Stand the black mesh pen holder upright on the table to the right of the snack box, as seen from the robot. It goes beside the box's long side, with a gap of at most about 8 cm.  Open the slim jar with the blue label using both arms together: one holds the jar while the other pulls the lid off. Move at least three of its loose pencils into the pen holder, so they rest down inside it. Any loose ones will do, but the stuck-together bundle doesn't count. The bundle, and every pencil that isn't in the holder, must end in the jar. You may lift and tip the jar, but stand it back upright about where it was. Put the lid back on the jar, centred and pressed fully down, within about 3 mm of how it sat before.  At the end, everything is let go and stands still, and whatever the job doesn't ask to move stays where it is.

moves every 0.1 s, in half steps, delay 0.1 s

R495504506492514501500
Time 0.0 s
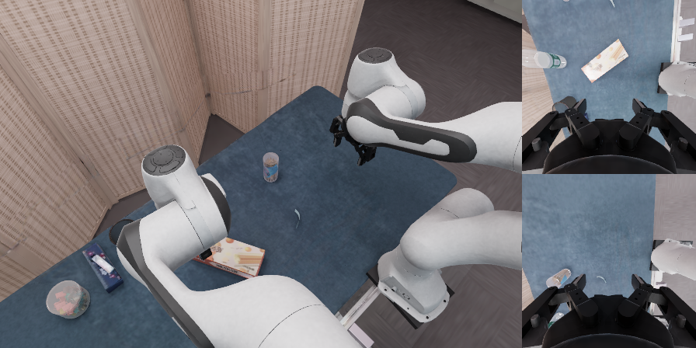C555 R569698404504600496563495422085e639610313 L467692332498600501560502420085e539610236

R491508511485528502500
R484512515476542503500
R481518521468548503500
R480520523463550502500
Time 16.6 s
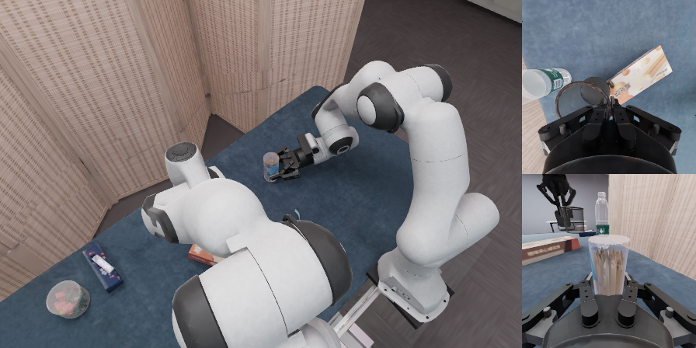C555 R512760431408526469468500595051e587636400 L465732364501600497560497420005e510603279

L573498508506500502495
L577498509507500501495
L589498511507500501495
L570500508507500501495
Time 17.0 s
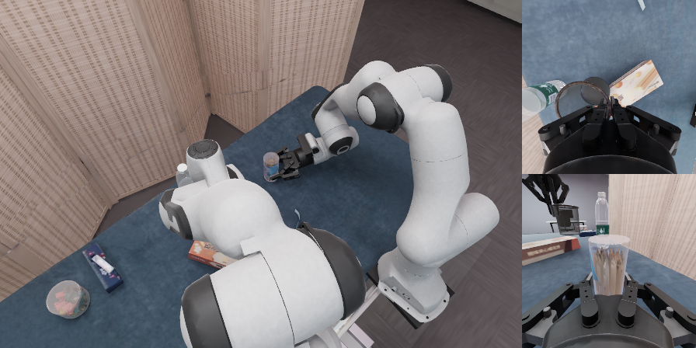C555 R512760431408526469468500595051e587636400 L476732366500600497560497420005e513602277

L574498509506500500495
L579498511506498500495
L590498513507498498495
L573500508507498498495
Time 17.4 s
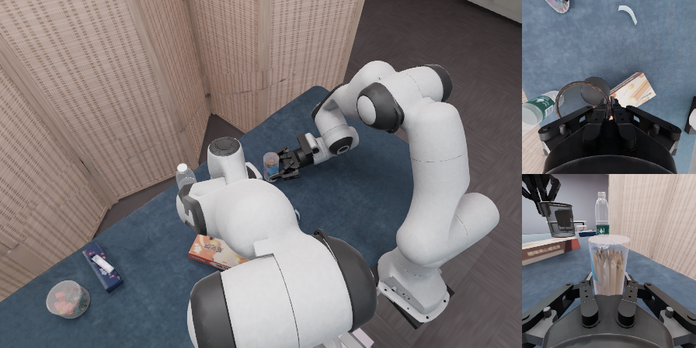C555 R512760431408526469468500595051e587636400 L487732368499600497559498419005e515602276

L576514508507498498495
L576528508507498498495
L578538508507498495495
L560564508505498497495
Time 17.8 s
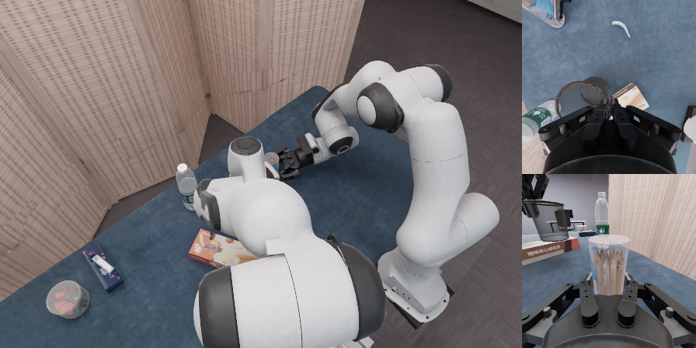C555 R512760431408526469468500595051e587636400 L498733369498600498559499419005e517602277

L539588507504498495495
L520608507502496494495
L508590507
L505578507
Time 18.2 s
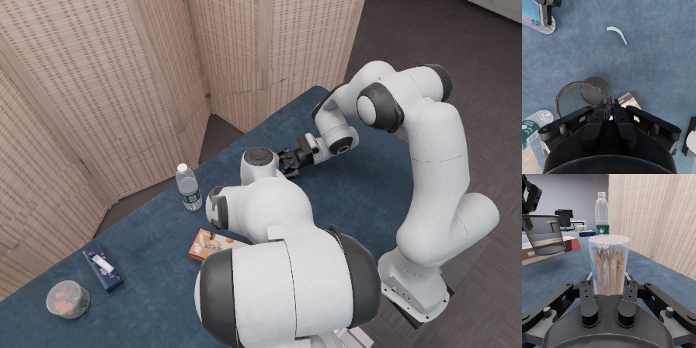C555 R512760431408526469468500595051e587636400 L504742369499600499559500420005e516603282

L501562508
L496546510
L495538512
L494526510
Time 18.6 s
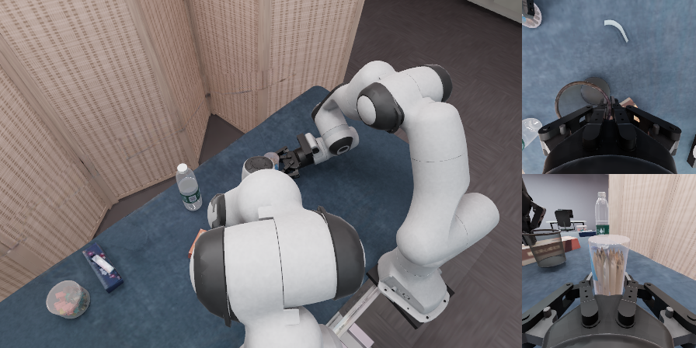C555 R512760431408526469468500595051e587636400 L505750369500600498560498420005e514605289

L495520512
L495514512504500498540
L495512512504500498540
L495512512504500498540
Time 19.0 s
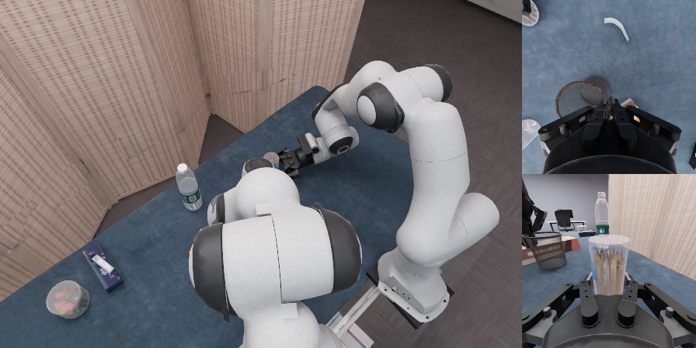C555 R512760431408526469468500595051e587636400 L505752369500600498560499420012e513605291

L495512512503500500532
L496512507503500500519
L496512505501500498505
L497508503
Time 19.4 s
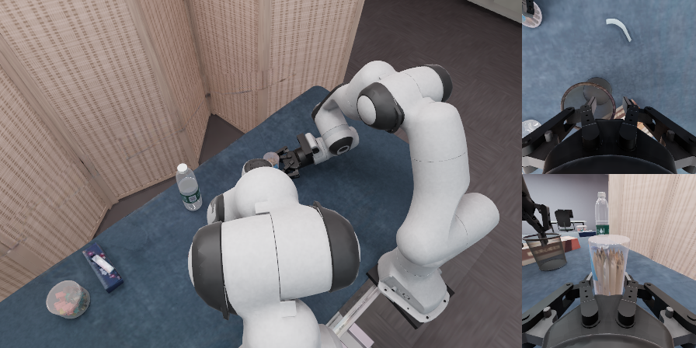C555 R512760431408526469468500595051e587636400 L505752370500600500560500420050e513606292

L500504503
L502498504
L505496504
L503496503
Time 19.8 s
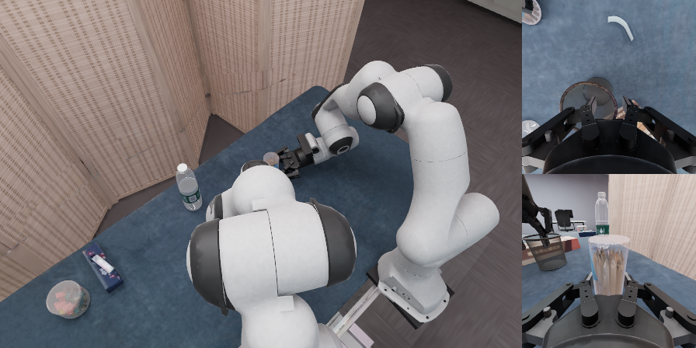C555 R512760431408526469468500595051e587636400 L504754370500600500560500420049e512606293

hold
hold
L499454502498500499535
L499410504500500497535
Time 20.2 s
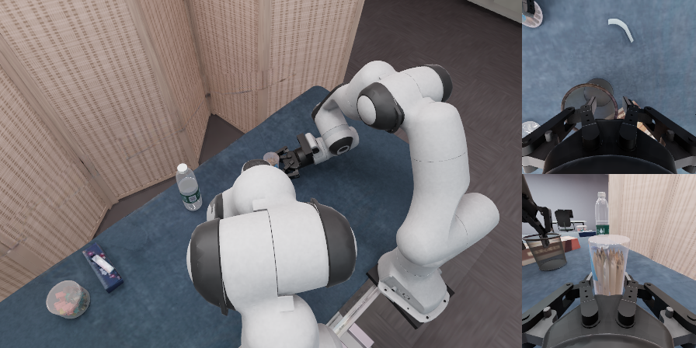C555 R512760431408526469468500595051e587636400 L504753371500600500560500420050e512606292

L502396528498494485534
L505396549497490473521
L504422546498490475507
L505450558501490466500
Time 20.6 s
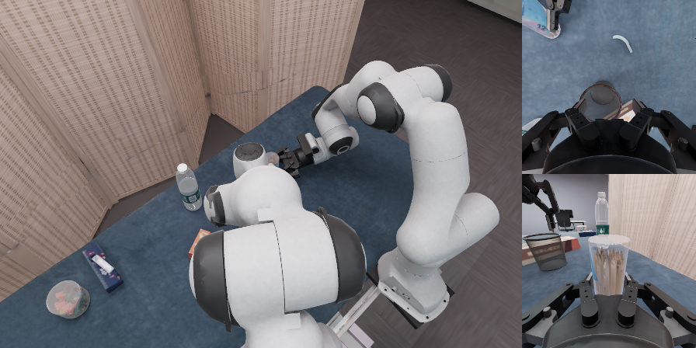C555 R512760431408526469468500595051e587636400 L504741376508600499562495422085e514604288

L507470565503488460500
L507482573508490454500
L507490583511490451500
L507496586518490452500
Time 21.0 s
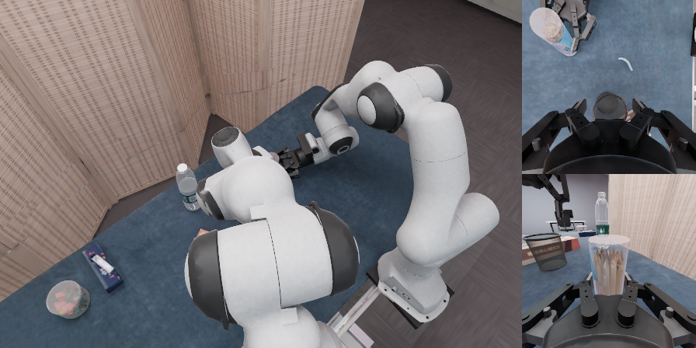C555 R512760431408526469468500595051e587636400 L505735385526597504565486425084e511605290

L507498586523490453500
L508500585527490457500
L509500580530490460500
L513500578535488464500
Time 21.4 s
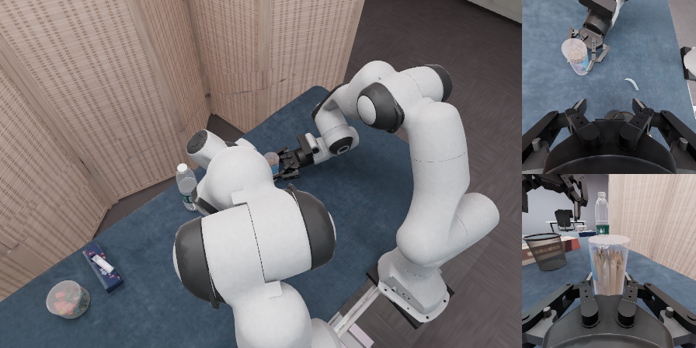C555 R512760431408526469468500595051e587636400 L504735398546587518565481427084e506609297

L515500577538488466500
L512504574541488472500
L509506575542486476500
L505510573544484480500
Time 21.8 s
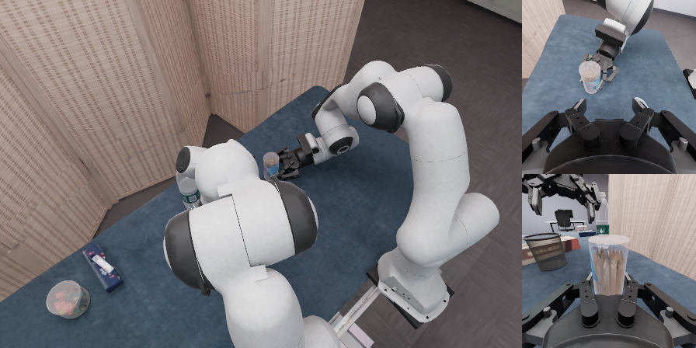C555 R512760431408526469468500595051e587636400 L505735408558573537567484427084e501612303

L503512572546482484500
L513516578542482489500
L521520582538484493500
L523516568527488497500
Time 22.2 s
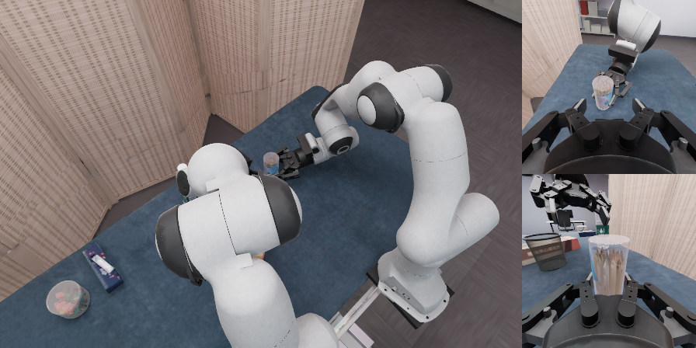C555 R512760431408526469468500595051e587636400 L506737418559557557572495431084e496616308

L529514560515492498500
L529512552508496499500
L527508548506496500500
L527508542
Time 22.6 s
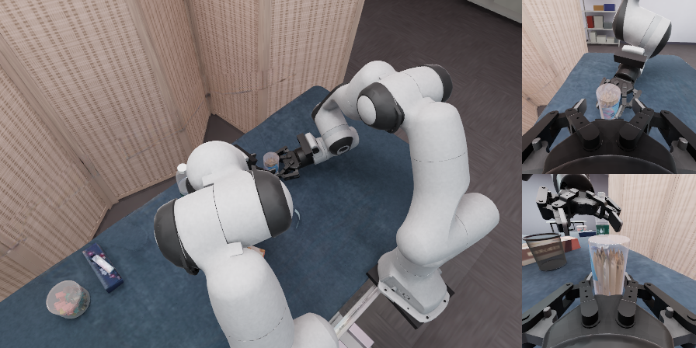C555 R512760431408526469468500595051e587636400 L510739426558551564574499433084e493621313

L526508537
L525508530
L524508527
L521508524
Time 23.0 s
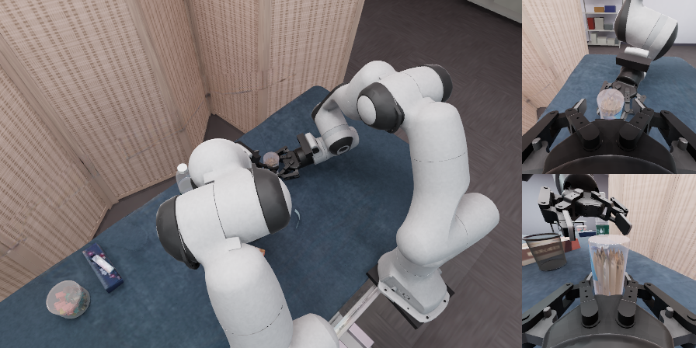C555 R512760431408526469468500595051e587636400 L512740430558550564575499433084e493623315

L521508524
L521508524
L518506519
L515504516
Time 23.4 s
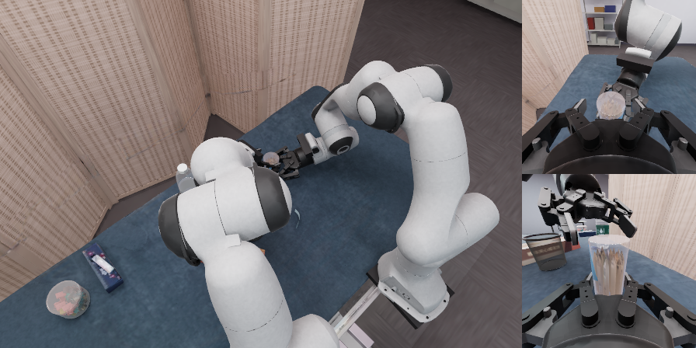C555 R512760431408526469468500595051e587636400 L514741432558550564575499433084e493624317

L512502511
L511502509
L511502509
L511502509
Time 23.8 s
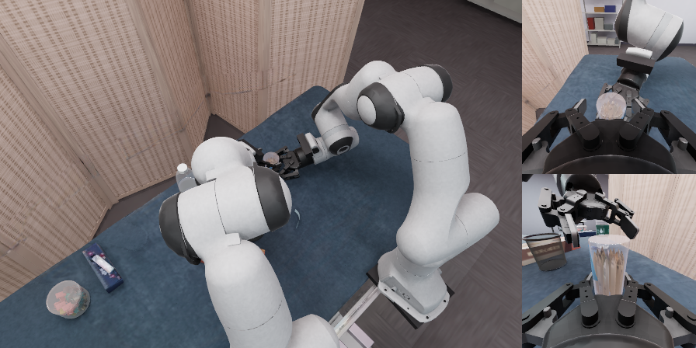C555 R512760431408526469468500595051e587636400 L514741433558550564575499433084e493625317

L510502506
L506502505
hold
L494500500
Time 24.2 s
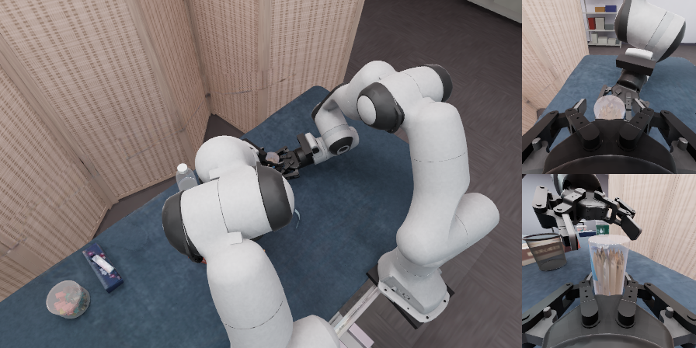C555 R512760431408526469468500595051e587636400 L516741434557550565575500434084e494625318

L493500499
L496500499
hold
hold
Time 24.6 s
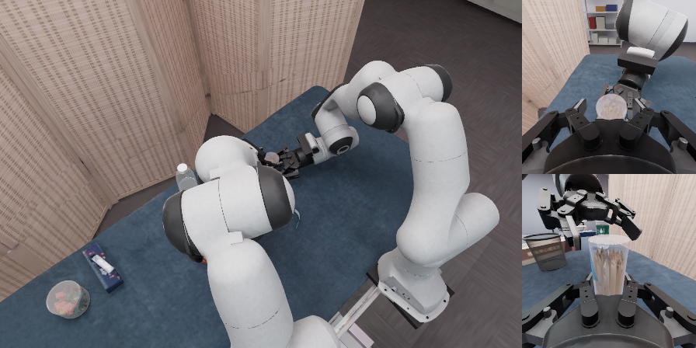C555 R512760431408526469468500595051e587636400 L515741434557550565575500434084e495625318

L504498498
L503498500
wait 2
L505498497500500500460
L507498495500500500460
L507478495500500500460
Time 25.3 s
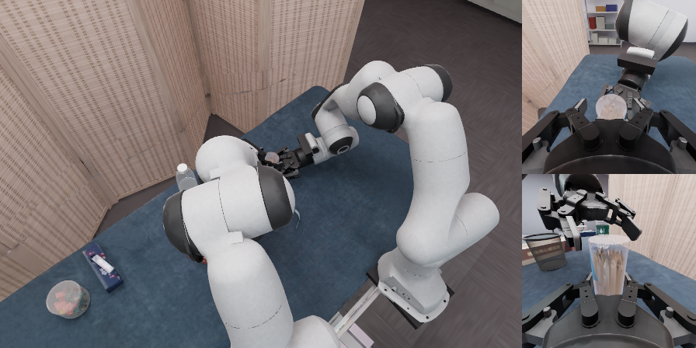C555 R512760431408526469468500595051e587636400 L516741434557550565575500434075e495625318

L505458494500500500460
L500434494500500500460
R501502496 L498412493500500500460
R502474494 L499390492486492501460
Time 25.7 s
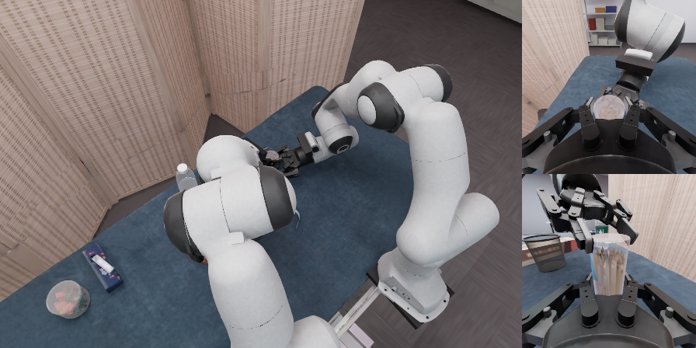C555 R511759432408525470468500595051e588636400 L516739435557549566575501434053e496624317

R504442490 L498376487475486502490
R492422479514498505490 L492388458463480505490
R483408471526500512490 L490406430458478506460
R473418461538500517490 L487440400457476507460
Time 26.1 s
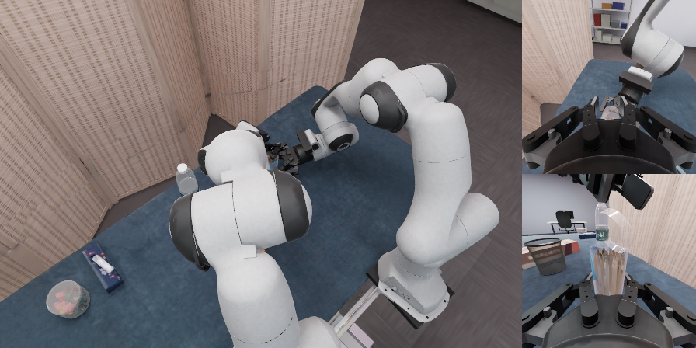C555 R510754431408525469467497594051e588633398 L516723437553555564580493440033e501617310

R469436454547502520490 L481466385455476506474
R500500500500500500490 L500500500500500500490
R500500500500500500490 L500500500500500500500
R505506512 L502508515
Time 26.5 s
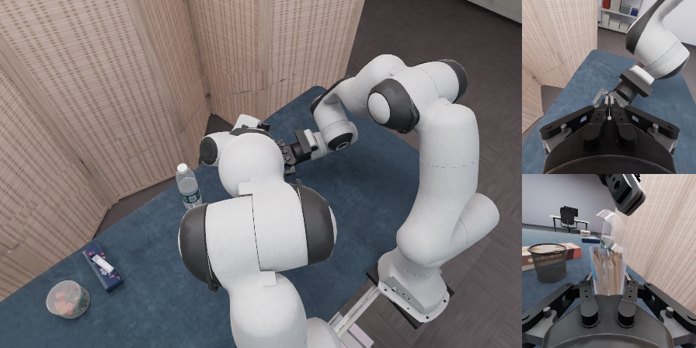C555 R507746426408522469465484592051e590627393 L515716429548564560584486447001e507610301

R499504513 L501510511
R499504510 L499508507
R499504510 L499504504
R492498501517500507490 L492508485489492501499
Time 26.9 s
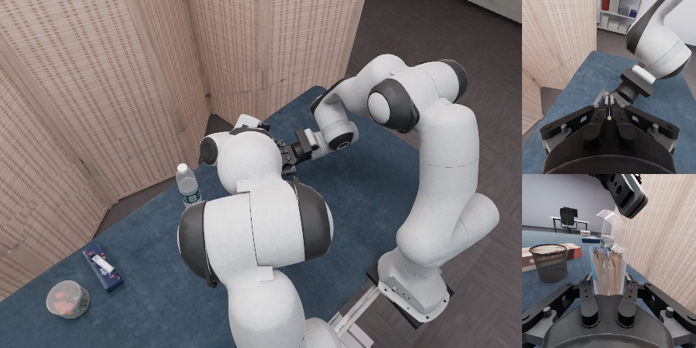C555 R507746427408522469465485593051e590627393 L515717430549563561583487447001e506611303

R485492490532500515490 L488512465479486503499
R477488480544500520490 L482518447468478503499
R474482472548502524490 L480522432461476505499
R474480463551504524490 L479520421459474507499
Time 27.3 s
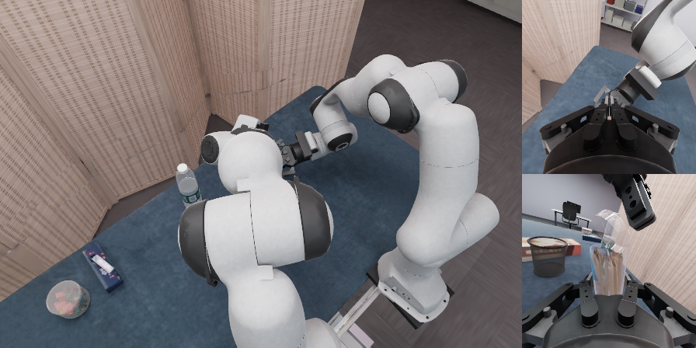C555 R506746426407521470464469588051e590627393 L514720429546567558586481453001e506611303

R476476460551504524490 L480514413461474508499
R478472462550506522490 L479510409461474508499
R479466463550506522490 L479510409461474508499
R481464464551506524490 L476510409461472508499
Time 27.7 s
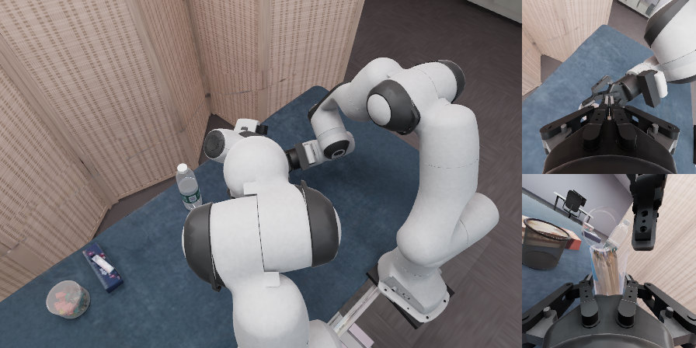C555 R501745420405516473469444577051e589627392 L512724421539578548591474468001e509610300

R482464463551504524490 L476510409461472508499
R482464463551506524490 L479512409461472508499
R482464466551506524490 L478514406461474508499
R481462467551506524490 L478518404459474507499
